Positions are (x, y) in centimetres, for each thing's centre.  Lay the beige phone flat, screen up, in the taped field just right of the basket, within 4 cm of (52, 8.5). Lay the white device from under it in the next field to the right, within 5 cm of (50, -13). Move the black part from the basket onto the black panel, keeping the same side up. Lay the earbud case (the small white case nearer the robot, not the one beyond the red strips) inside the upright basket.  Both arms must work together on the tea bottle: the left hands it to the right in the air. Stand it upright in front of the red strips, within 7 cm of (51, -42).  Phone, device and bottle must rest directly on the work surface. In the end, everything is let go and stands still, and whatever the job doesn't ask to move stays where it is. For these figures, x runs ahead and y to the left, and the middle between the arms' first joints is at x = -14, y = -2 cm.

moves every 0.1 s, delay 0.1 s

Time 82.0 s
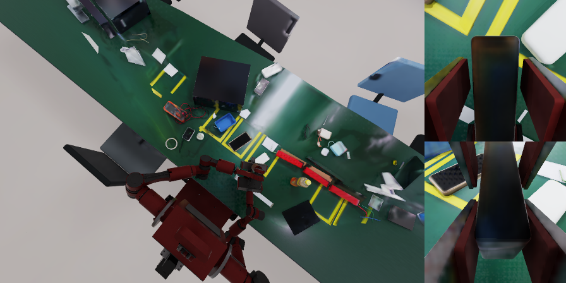C579 R559839265513550586599499486024e524854148 L560839274503598521599501485063e483781271

L500500500500500500517
L500500500500500500507
hold
hold
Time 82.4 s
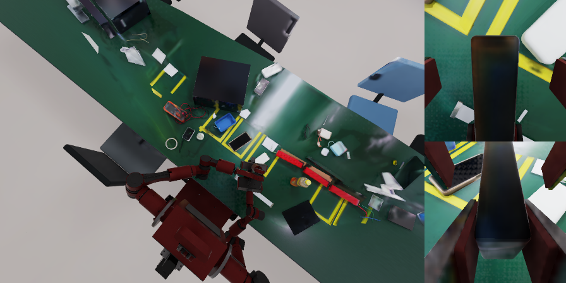C579 R559839265513550586599499486024e524854148 L560839274503598521599501485080e483779271

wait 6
L500485497e501489501
L499456491e504470502
L499450490e504465502
L500473495e502481501
L500494499
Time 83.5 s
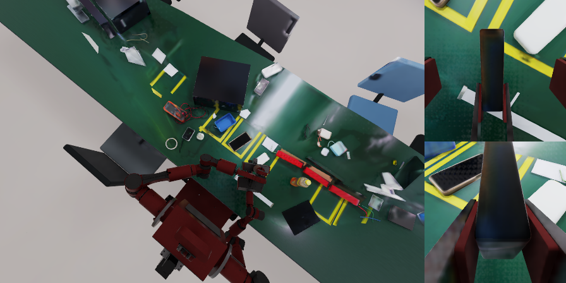C579 R559839265513550586599499486024e524854148 L561824271504598521599500485080e484771272

hold
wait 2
R506500499500502500490e499500500
R522500494501505501490e499500499
R544500486502510502490e499500498
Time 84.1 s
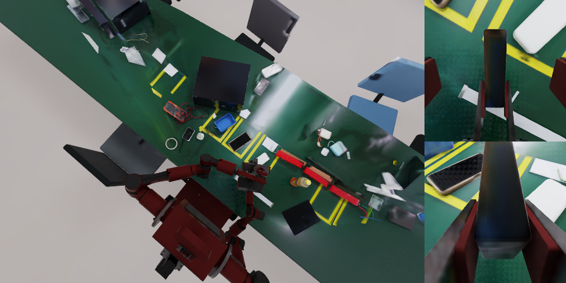C579 R563839264515550585598500482024e523854148 L561824271504598521599500485080e484770272

R564502477503515503490e499500497
R578506466503519503490e499500496
R588510452502523502490e499500495
R593514438501525502490e499500495
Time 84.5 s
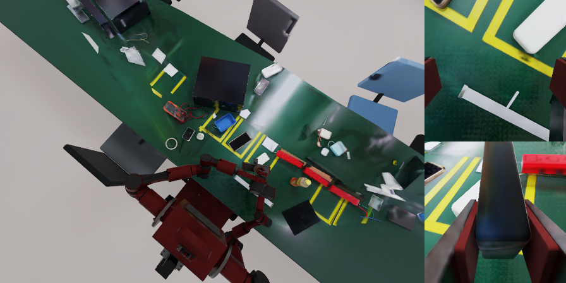C579 R594841250536547581590506457024e523854147 L561824271504598521599500485080e484770272

R592517425500526501490e500500495
R587519415499526500490e500501494
R577520408498525500490e501501493
R565519406497524500490e501501493
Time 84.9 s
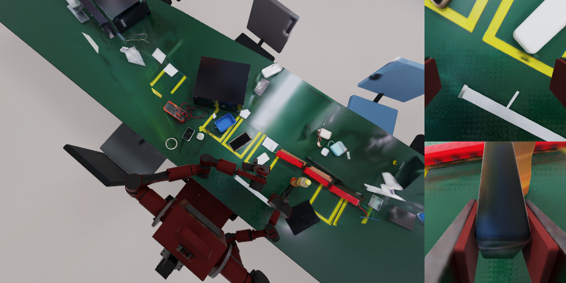C579 R631849215563548561567506426024e523854144 L561824271504598521599500485080e484770272

R552517411496521499490e501501493
R538514423496517499490e500501494
R525510441497513499490e500501495
R513506465498508499490e499501496
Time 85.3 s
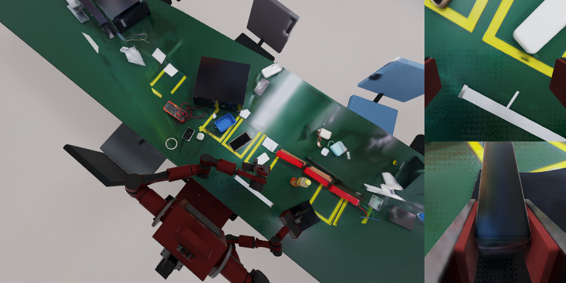C579 R649855183577550540546501411024e523854142 L561824271504598521599500485080e484770272

R505502486499503500490e500500498
R501500497
hold
hold
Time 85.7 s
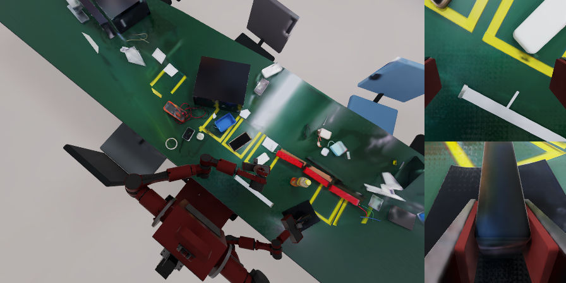C579 R650855179578550537543500410024e523855141 L561824271504598521599500485080e484770272

hold
R500503500
R500505500
R500505500
R500505500
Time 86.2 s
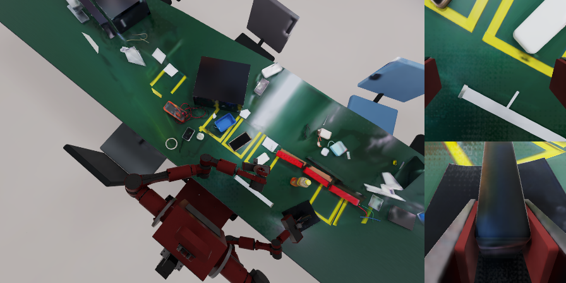C579 R650856179578550537543500410024e523855141 L561824271504598521599500485080e484770272

R500504500
R500504500
R500504501
R500503501
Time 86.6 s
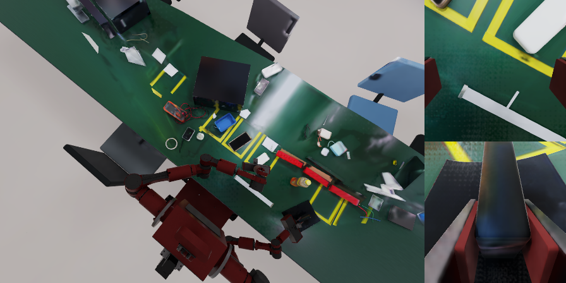C579 R650858179578550537543500410024e522855140 L561824271504598521599500485080e484770272

R500502500
R500503500
R500503500
R500502500
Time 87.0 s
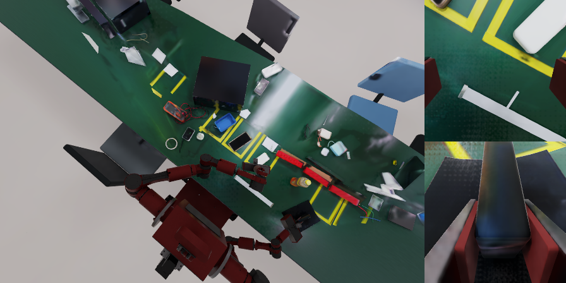C579 R650859179578550537543500410024e522855139 L561824271504598521599500485080e484770272

R500502500
R500503500
R500503500
R500503501
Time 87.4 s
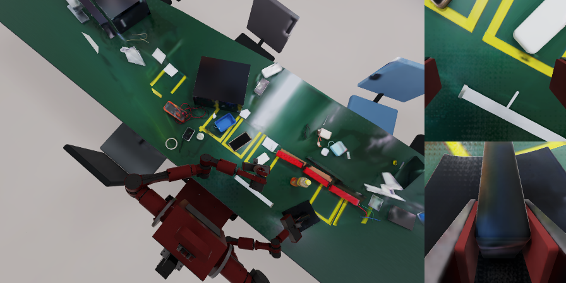C579 R651860179578550537543500410024e521855139 L561824271504598521599500485080e484770272

R500502500
R500502500
hold
hold
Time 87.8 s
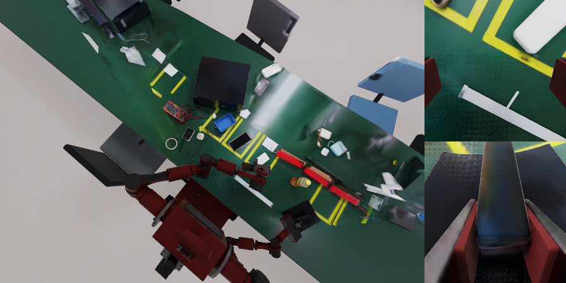C579 R651861179578550537543500410024e521855139 L561824271504598521599500485080e484770272

hold
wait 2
R500500500500500499532
R500500500500500499532
R499501500500500500520
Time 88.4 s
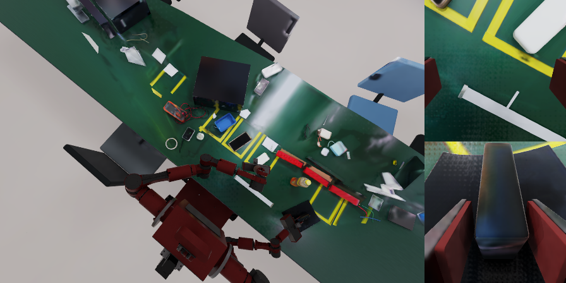C579 R651861179579549537543499410056e521855138 L561824271504598521599500485080e484770272

hold
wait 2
R500494500
R500488500
R500485500
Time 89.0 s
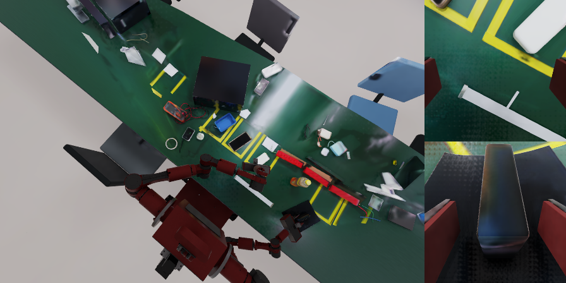C579 R650858179578549537543499410056e522855139 L561824271504598521599500485080e484770272

R500486500
R500488500
R501488500
R501487500
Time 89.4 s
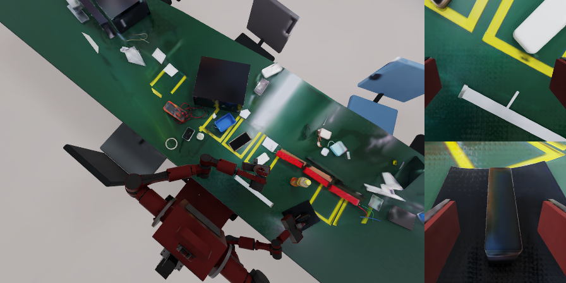C579 R650854179578550538543500410056e524854142 L561824271504598521599500485080e484770272

R500486500
R500485500
R500488500
R500494500
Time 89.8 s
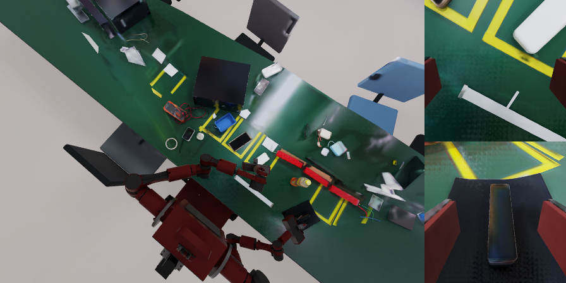C579 R650848179578550538543500410056e526854144 L561824271504598521599500485080e484770272

hold
hold
hold
L496502503499501501500e498505505
L487509511495504503500e493517515
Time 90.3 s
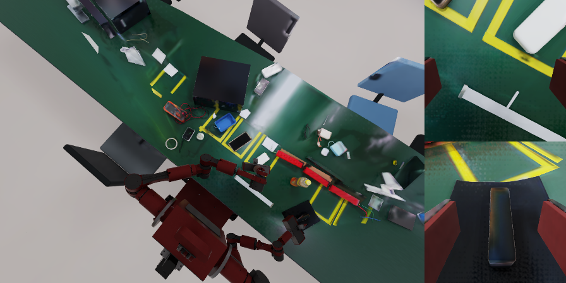C579 R650848179578549538543500410056e527854144 L560824271503598520599500484080e483773274

L474518523490507504500e484533528
L460527538487508505500e474549538
L445533552485508504500e463560540
L431536562485507503500e452567540
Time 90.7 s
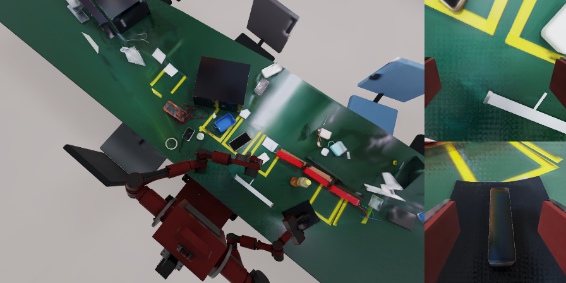C579 R650848179578549538543500410056e527854144 L544833286499600502596502471080e472790285

L415539570486505502500e443569535
L401539572489502501500e436567529
L392537568492500501500e432561521
L390532558495499502500e434551514
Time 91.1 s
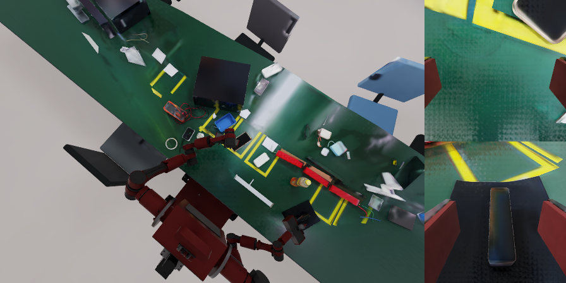C579 R650848179578549538543500410056e527854144 L505848315497599486593498465080e449815297

L399524544497497502500e441540508
L419516529498497502500e454528504
L450510515e472516502
L481504505e489506500
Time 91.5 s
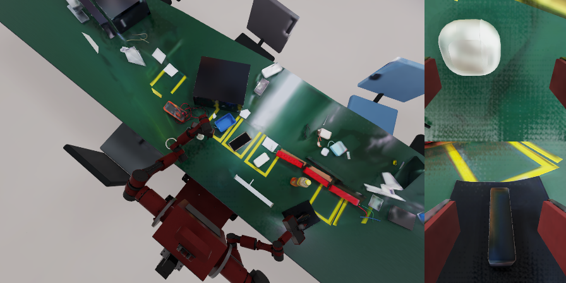C579 R650848179578549538543500410056e527854144 L471855329495598483595500468080e431829301

L497501501
hold
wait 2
L500503501501499500500
L500507502501497501500
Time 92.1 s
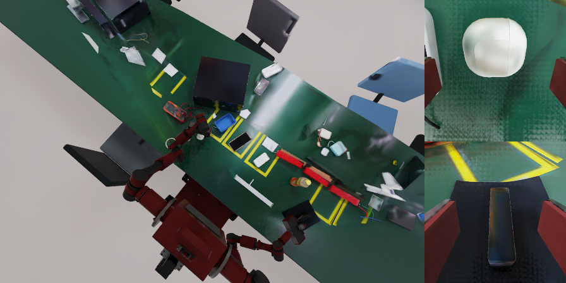C579 R650848179578549538543500410056e527854144 L470856329494598483595500468080e428830301

L500505501
L500505500
L500506500
L500507500
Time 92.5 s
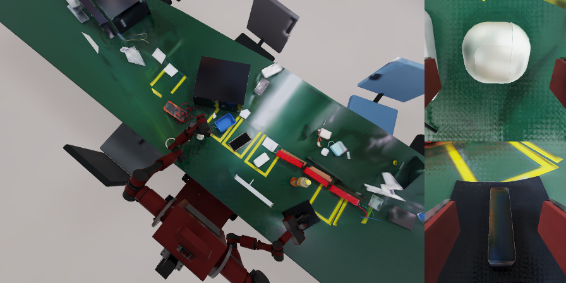C579 R650848179578549538543500410056e527854144 L471858329494598483595501470080e428831300

L500506500
L500505500
L500505500
L500505500
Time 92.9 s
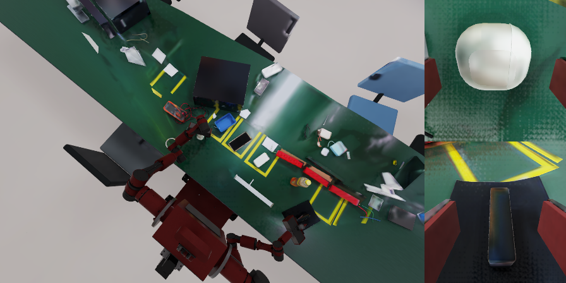C579 R650848179578549538543500410056e527854144 L471861329494598483595500470080e427832299

L500504500
L500503500
L500503500
L500503501
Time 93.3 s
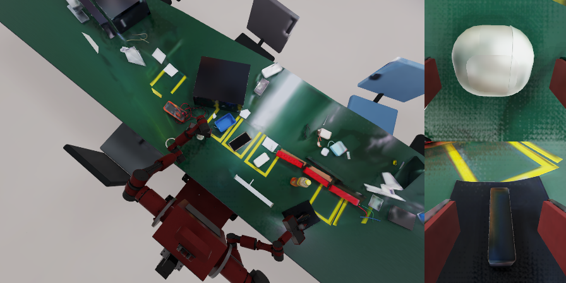C579 R650848179578549538543500410056e527854144 L471862329494598483595500470080e427832299

L500503500
L499502500
L500502500
L500503500
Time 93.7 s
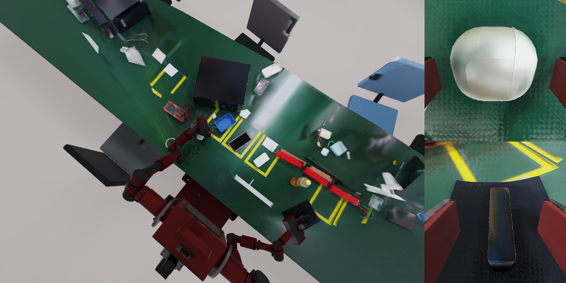C579 R650848179578549538543500410056e527854144 L471863329494598483595500470080e426833299

L500503500
L500502500
L500502500
L500502500
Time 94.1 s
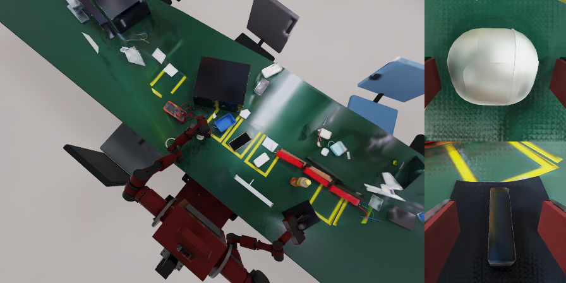C579 R650848179578549538543500410056e527854144 L471864329494598483595500470080e426833299

L500503500
L500503500
hold
hold
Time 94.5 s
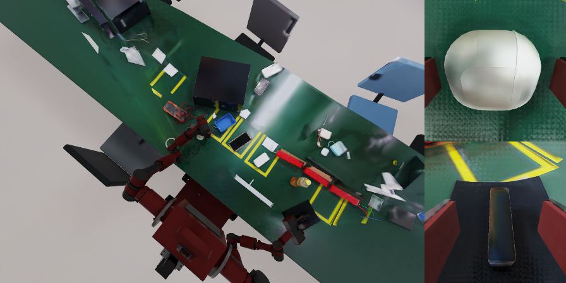C579 R650848179578549538543500410056e527854144 L471865329494598483595500470080e425834298

hold
hold
L500500500500500500460
L500500500500500500460
L500500500500500500460
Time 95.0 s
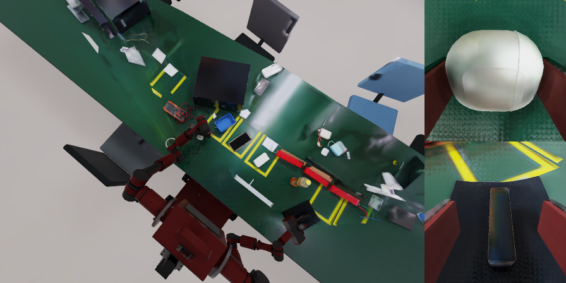C579 R650848179578549538543500410056e527854144 L471865329494598483595501470055e425834298

L500500500500500500460
L500500500500500500460
L500500500500500500460
L500494500
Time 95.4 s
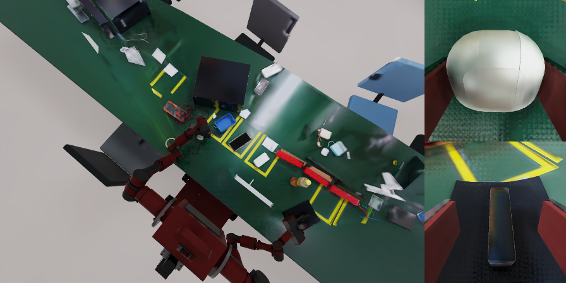C579 R650848179578549538543500410056e527854144 L471865329494598484595500470055e426833299

L500488500
L500485501
L500485500
L501487500
L501487500
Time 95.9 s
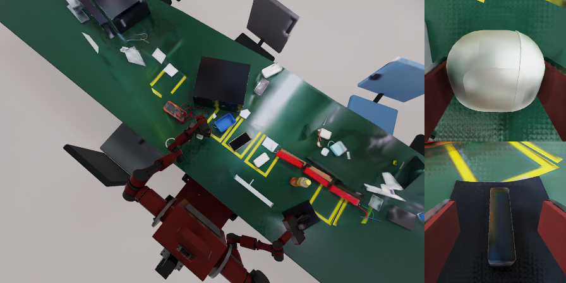C579 R650848179578549538543500410056e527854144 L471859330494599484595501470055e427831300

L500486500
L500486500
L501486501
L501487501
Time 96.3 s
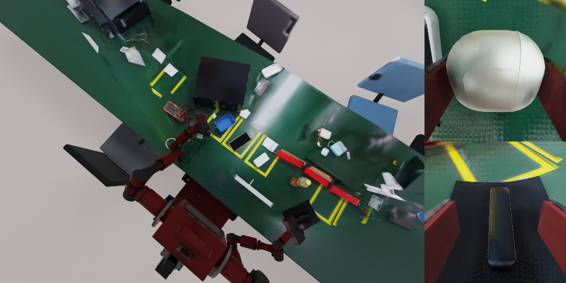C579 R650848179578549538543500410056e527854144 L471853330494599484595501470055e429829301

L500487500
L500486500
L500485500e500491509
L501485500e499491510
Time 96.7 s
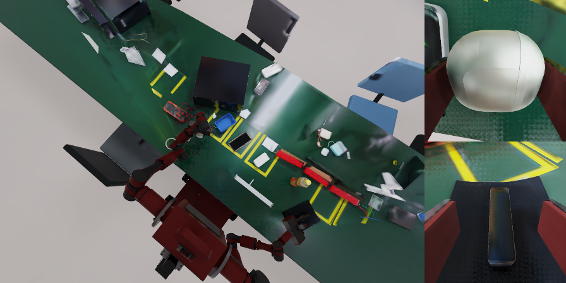C579 R650848179578549538543500410056e527854144 L471847329495598483595500470055e431826303

L500487501
L500493500
hold
hold
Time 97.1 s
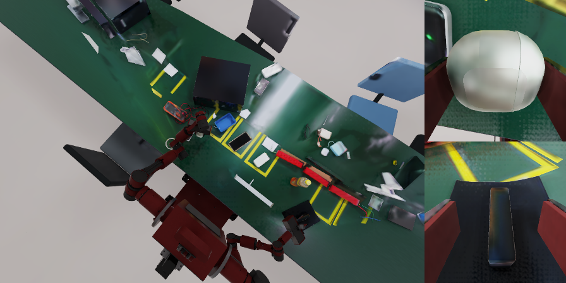C579 R650848179578549538543500410056e527854144 L471844330494599484595500470055e432824305

hold
L504500502500498499490e502498500
L515500509500492498490e507494500
L528500517500484496490e515488501
L540499524500478495490e521483500
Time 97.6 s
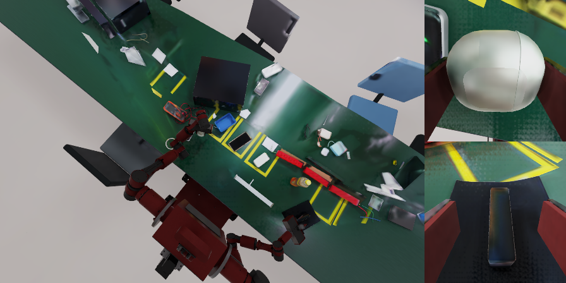C579 R650848179578549538543500410056e527854144 L477844333499599483598498482055e435821305

L548500529500475495490e526478499
L552500531501473495490e529474498
L552500530501472495490e529473496
L550501527500474496490e529471495
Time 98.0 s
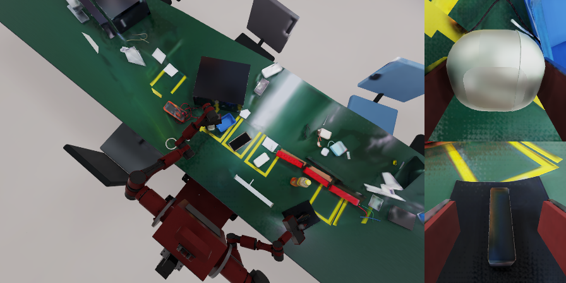C579 R650848179578549538543500410056e527854144 L498845346512598486597491522055e446811304

L547503523500477497490e528470494
L542503517501481497490e524473493
L535502511501485498490e520477494
L526502506500489499490e514482495
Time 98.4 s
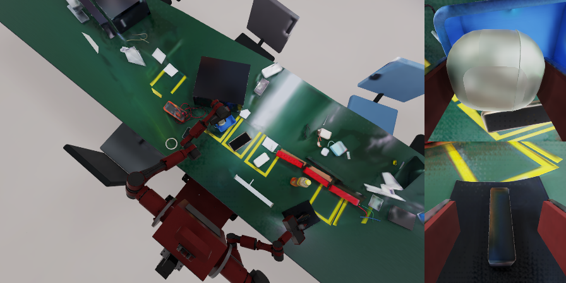C579 R650848179578549538543500410056e527854144 L515847354519598491586488550055e455801302

L516500503500494499490e509489497
L506500501e503496498
hold
hold
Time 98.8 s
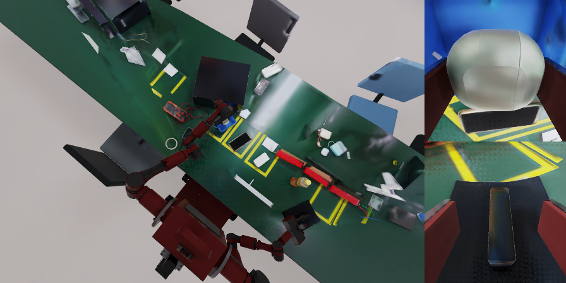C579 R650848179578549538543500410056e527854144 L519848354520598492583487555055e458797301

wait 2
L503505500
L506510500
L504508500
L501508500
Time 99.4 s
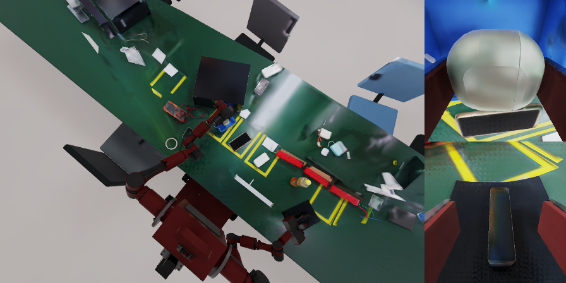C579 R650848179578549538543500410056e527854144 L520851354520598492583488555055e458798301

L500511500
L500512500
L500510500
L500509500
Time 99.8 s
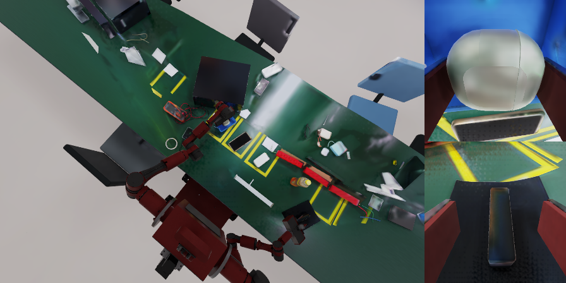C579 R650848179578549538543500410056e527854144 L521854354520598492582487555055e458799301

L500509500
L499507500
L500506500
L500506500
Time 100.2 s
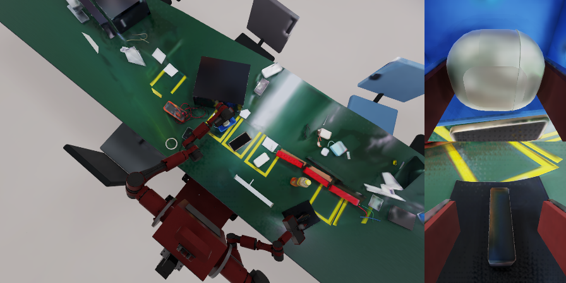C579 R650848179578549538543500410056e527854144 L521857354520598492582487555055e457800300

L500506500
L500505500
L500504500
L500504500
